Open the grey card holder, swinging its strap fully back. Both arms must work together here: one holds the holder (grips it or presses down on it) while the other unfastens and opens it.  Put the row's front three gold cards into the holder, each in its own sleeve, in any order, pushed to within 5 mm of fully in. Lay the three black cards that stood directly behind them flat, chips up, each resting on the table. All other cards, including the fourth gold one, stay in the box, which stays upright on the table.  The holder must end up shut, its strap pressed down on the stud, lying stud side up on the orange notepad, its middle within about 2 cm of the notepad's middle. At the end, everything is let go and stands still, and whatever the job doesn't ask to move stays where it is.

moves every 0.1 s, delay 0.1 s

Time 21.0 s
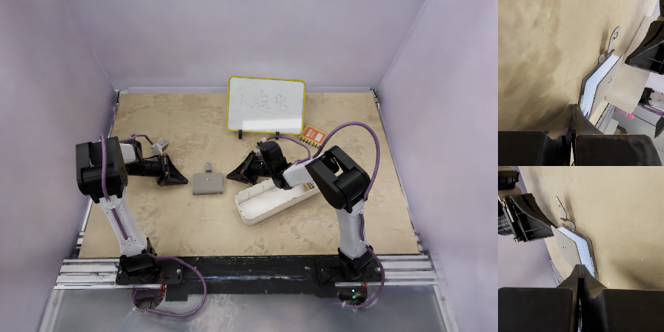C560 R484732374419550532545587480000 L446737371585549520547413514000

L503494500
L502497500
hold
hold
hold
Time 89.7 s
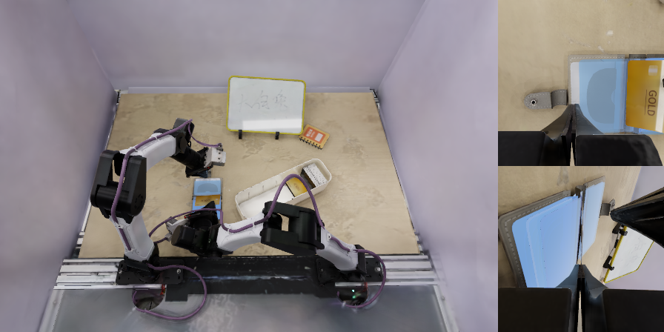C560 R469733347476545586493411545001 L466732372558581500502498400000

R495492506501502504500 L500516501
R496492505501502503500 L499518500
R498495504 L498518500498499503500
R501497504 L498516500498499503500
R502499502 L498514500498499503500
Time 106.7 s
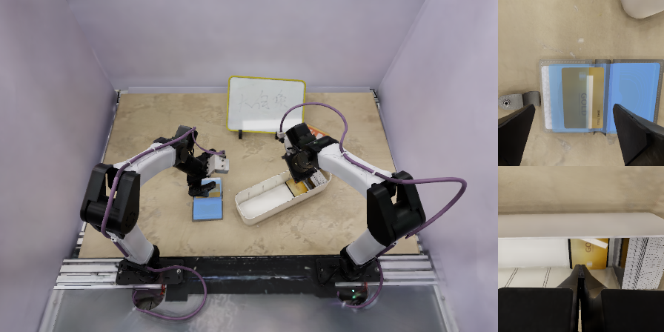C560 R542723365487595529591500542000 L468729363556583501506497400088

R502513489494497498500
R500505494497498499500
R499500496
R500499497
R500499498
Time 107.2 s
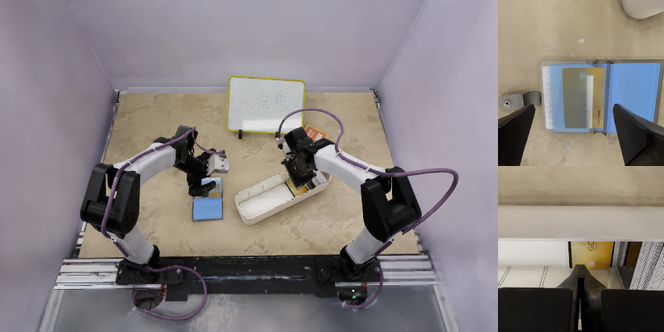C560 R543727362489597524590500544000 L468728363556583501506497400088

R501499498
R501499498
R501499499
hold
hold
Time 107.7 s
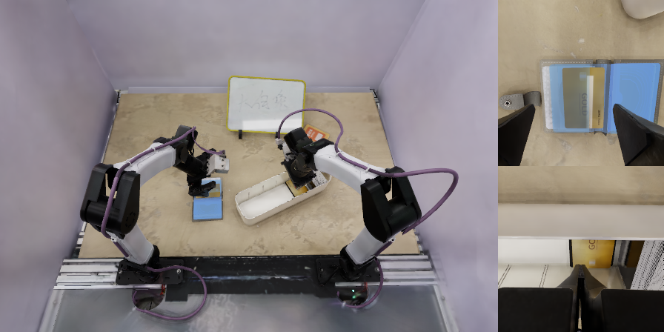C560 R543727362489597523590500545000 L468728363556583501506497400088

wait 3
R499506504 L500508500
R497512506 L501514501
R497515507 L501516501
R497519507 L501520500
R498518506 L500522497
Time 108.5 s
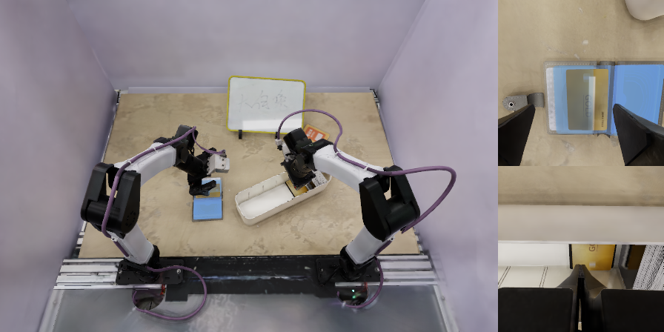C560 R543730362489597522590500545000 L469729365557582503506499400088

R498516506 L499521496
R497514506 L499520496
R497514506 L499519496
R498513506 L499518496
R498512505 L499516495
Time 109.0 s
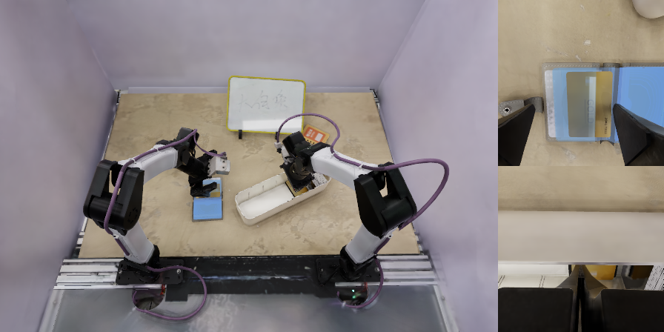C560 R543733362489597522590500545000 L469733365557582503506499400088

R498512506 L499513495
R498510506 L498512495
R498508505 L498511494
R498507505 L498511494
R498505504 L498510494
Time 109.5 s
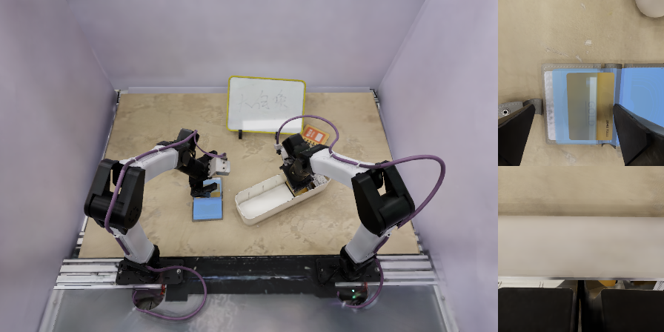C560 R543735362489597522590500545000 L469735364557582502506499400088

R499505504 L499507497
R499505504 L500502500
R499505503
R499504503
R499504503
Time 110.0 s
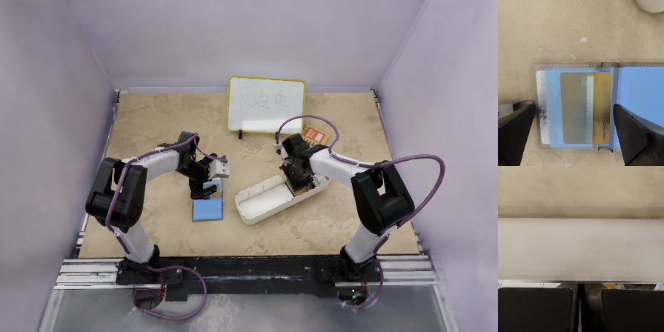C560 R543736362489597523590500545000 L469736363556583501506497400088

R498504502 L500500501
R496503501 L500500502
R494503500 L500500503500500500490
R492503499 L500499504500500500490
R490504498 L500499503500500500482
R488505496 L500498503501500500488
R485506494 L500498503501500500481
R483506493 L500498502500500500488
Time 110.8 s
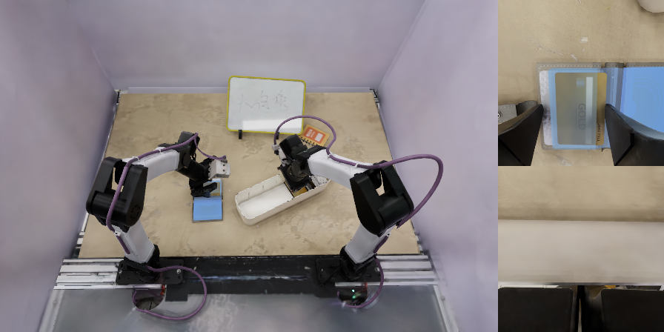C560 R541736362490596525589498546000 L469737364557582501506498400065

R480508491498502502500 L499498502500500500485
R479509489497502502500 L500498502500500500488
R478507487497503502500 L500498502500500500492
R479505487498503501500 L500498502501500500493
R483503491499503501500 L500498502501500500493
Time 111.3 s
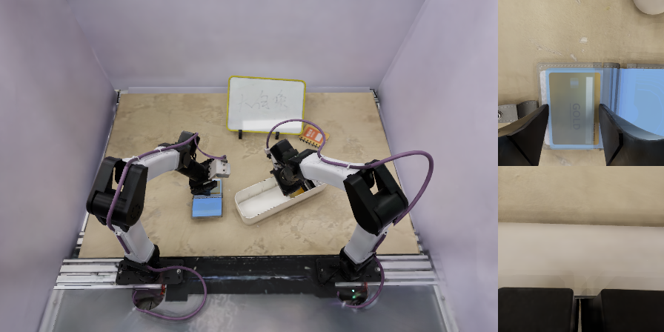C560 R535738360489596524589498546000 L469737364556583501506497400055

R482503490498502501500 L500498502501500500504
R484503491497503501500 L500499502
R484503491497503501500 L500499502501500500490
R484503490497502501500
R485503490497502501500 L500499501501500500504
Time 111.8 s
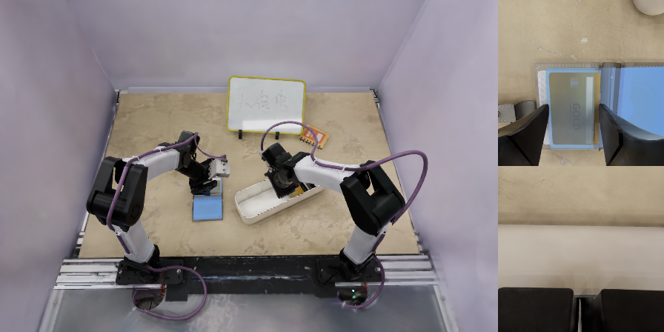C560 R530737358490596526589497545000 L469736364557582501506497400055

R485503490496502502500
R485503490496502502500
R485503490496502502500
R487503491496501502500
R489503492496501502500
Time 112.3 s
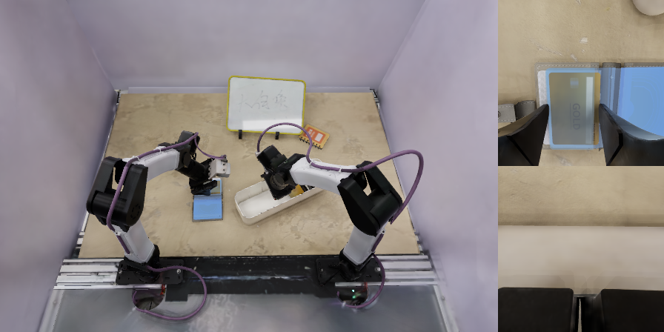C560 R528737356491596527589496545000 L469736364557582501506497400055

R491504493495501502500
R492504493495501502500
R492503493496501502500
R492503493496501502500
R492503493496501502500
R492503493496501502500
R493503493496501502500
R493503493496501502500
R497499495496501502500
R501495497496501502500
R504487499496501502500
R508479501496501502500
R519475505496500501500
R527473512
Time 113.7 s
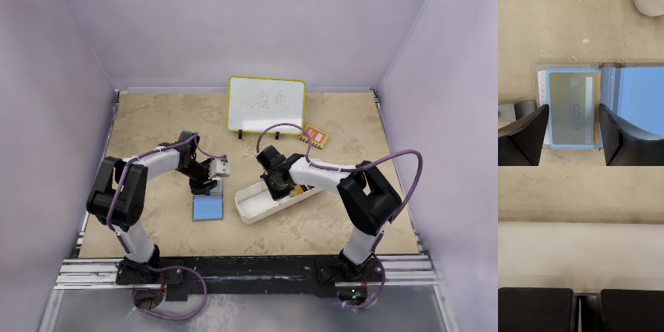C560 R527737355490597523589499545000 L469736364557582501506497400055

R529471516
R526473516
R520477514502498502500
R516480512502497502500
R513481511502498502500
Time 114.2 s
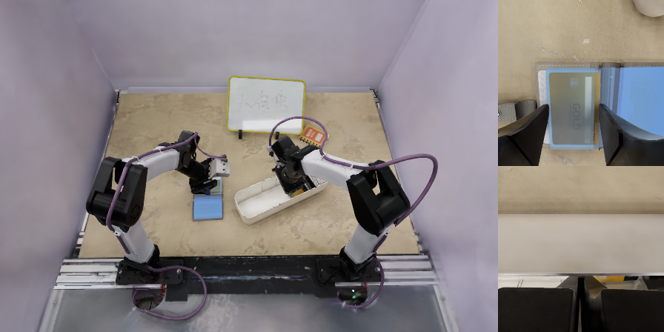C560 R538735360491597521590499543000 L469736364557582501506498400055

R511481509502498502500
R510482508502498502500
R510481508503499502500
R510481508503499502500
R510482508503499502500
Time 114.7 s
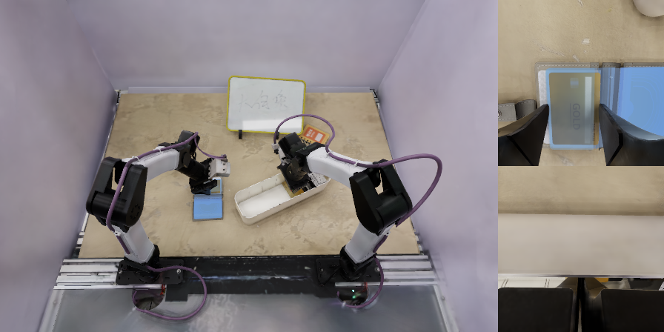C560 R541734362490597521590500544000 L469736364557582501506498400055

R507483506
R504484504
R502484503
R502484503
R502484503
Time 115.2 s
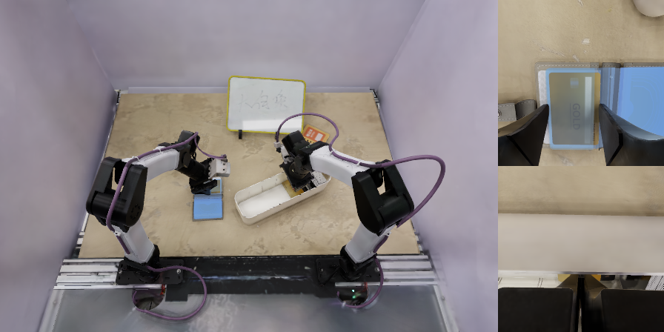C560 R543734363490597521589500545000 L469736364557582501506498400055

R502484503
R501485503
R500489503
R499494503
hold
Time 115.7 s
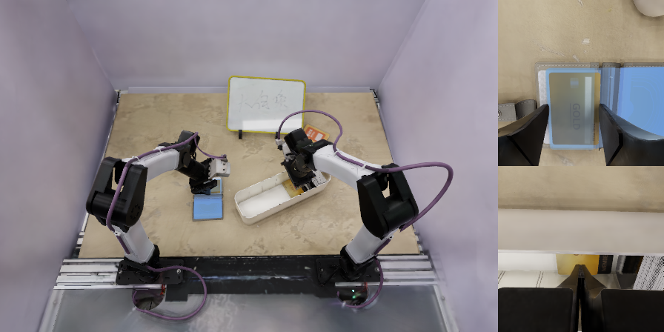C560 R543730364488597523589500545000 L469736364557582502506498400055

hold
hold
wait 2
R501507502500502500500
R502513504500503500500
R502516503500503500500
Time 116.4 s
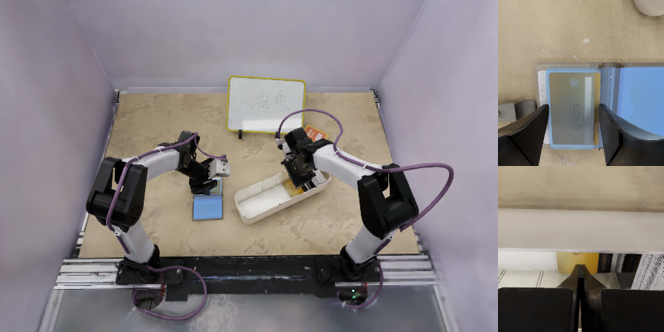C560 R544730364488597523590500545000 L469736364557582502506498400055

R501520503
R501522500
R501524497
R502523495498502498500
R502521495498502499500
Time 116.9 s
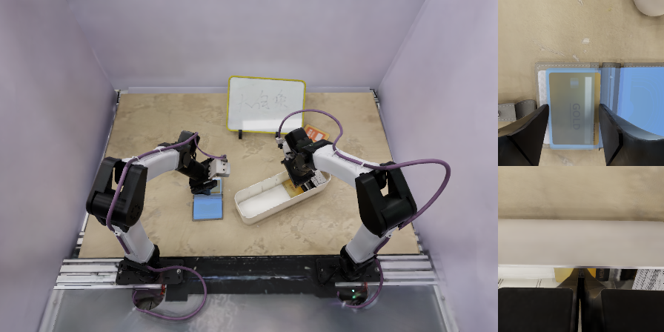C560 R543732365488596525590500544000 L469736364557582502506498400055

R500517495
R499516493
R496515491498502498500
R493515490497502498500
R490515488497502498500
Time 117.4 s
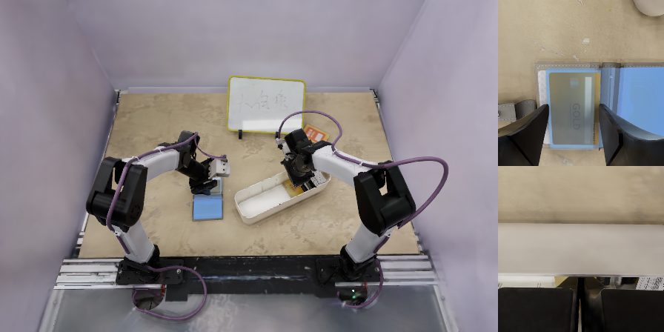C560 R543733366487596525590501543000 L469736364557582502506498400055

R486515486497501498500
R483514486498501498500
R482513486498502498500
R481515486499503498500
R481515488499503498500
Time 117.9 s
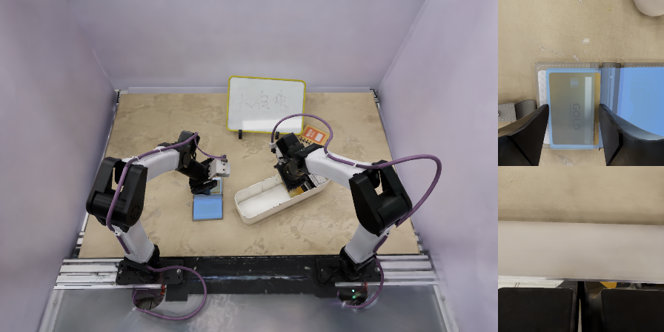C560 R536735361486596522589502545000 L469736364557582502506498400055

R481514489500503498500
R481513490500503497500
R479511491501504497500
R476509491501504498500
R473506491502504498500
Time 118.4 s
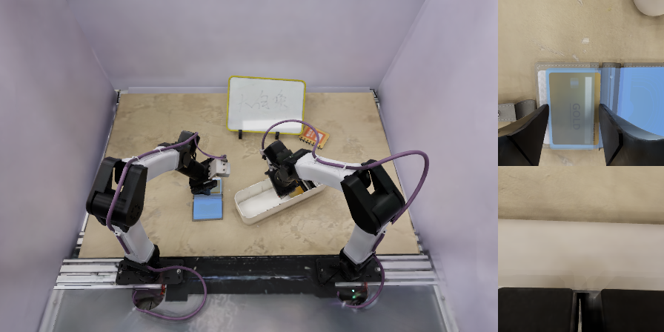C560 R529737357487597521589502545000 L469736364557582501506498400055

R471505490502504498500
R468506488502504498500
R468507486501504497500
R471508486501504497500
R475508487500504497500
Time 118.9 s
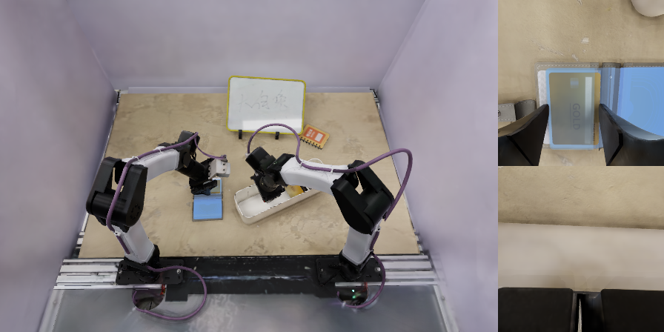C560 R517736352486596522589502545000 L469736364557582501506497400055

R486509491500504497500
R495509495500504496500
R501505498501504496500
R503501499501503496500
R506493500501503496500
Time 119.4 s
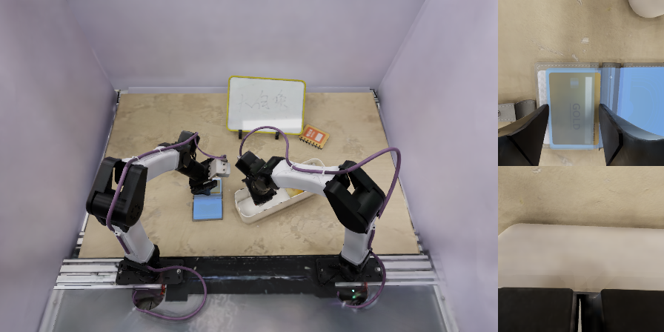C560 R511736350486597522590503544000 L469736364557582501506497400055

R509487501501502496500
R522485507501502496500
R534484513502502497500
R539484516502502498500
R545490517
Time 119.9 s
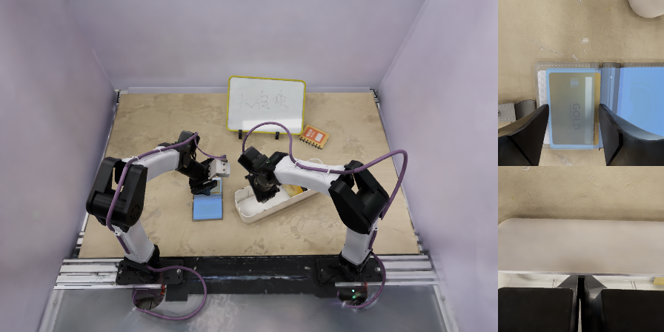C560 R515732353488597523591502542000 L469736364557582501506497400055

R548499511500498497500
R550507507498497496500
R549508507498496496500
R542506508498496498500
R536505507499496498500
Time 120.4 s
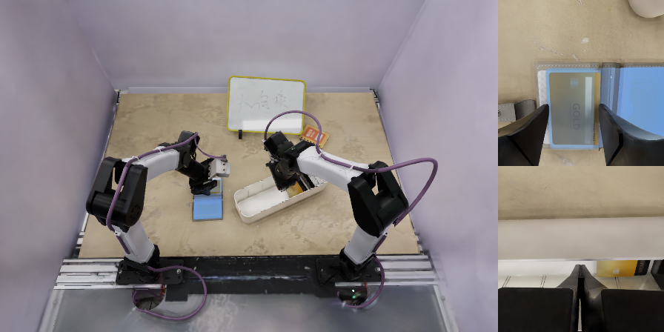C560 R532729361489596524592500539000 L469736364557582501506497400055

R529505504499496499500
R520506499499496499500
R516506498499496499500
R514505498499497499500
R514505498
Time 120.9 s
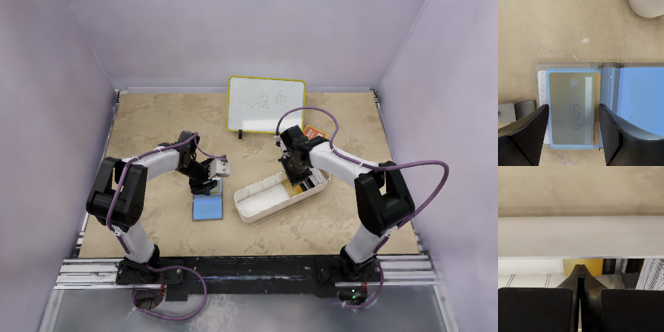C560 R541729365490597524591500541000 L469736364557582501506497400055

R514505498
R512505497
R511505497
R511505497
R510505496
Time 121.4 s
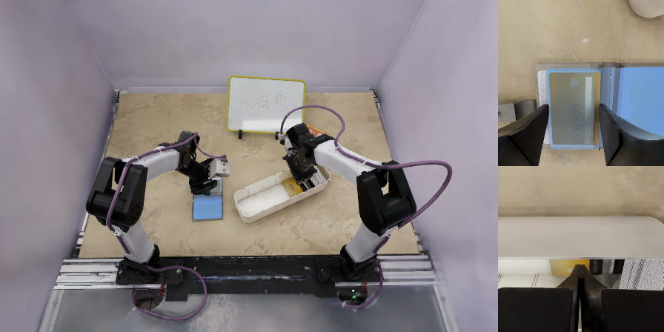C560 R545729367490597524591500541000 L469736364556582501506497400055

R507505495
R504505493
R502505493
R502505493
R502505493
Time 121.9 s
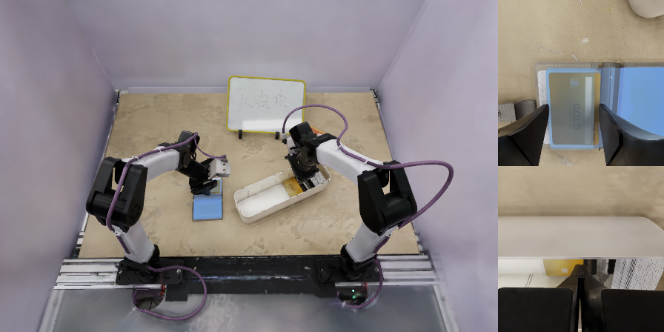C560 R547729367490597523591500542000 L469736364556582501506497400055

R502504494
R501502497
hold
R499500502
R499500502
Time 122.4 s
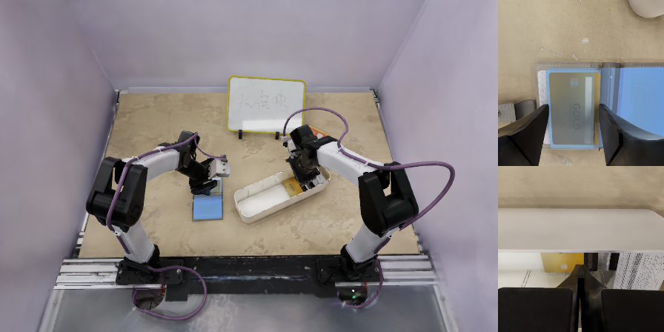C560 R547730366490597522591500542000 L469736364556583501506497400055

hold
hold
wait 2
R495505498
R491508497
R491508497
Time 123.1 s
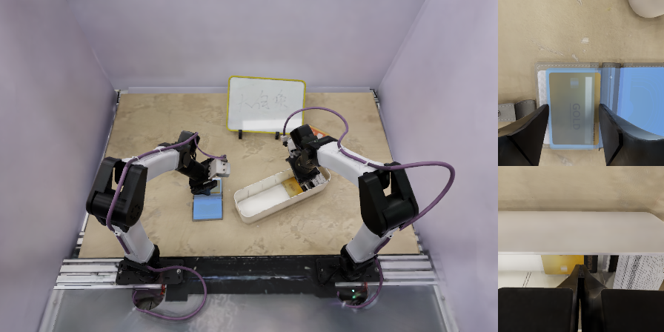C560 R547730366489597523591500542000 L469736364556583501506497400055

R492511497
R493512498
R495514497
R496515498499503500500
R497516498499503499500
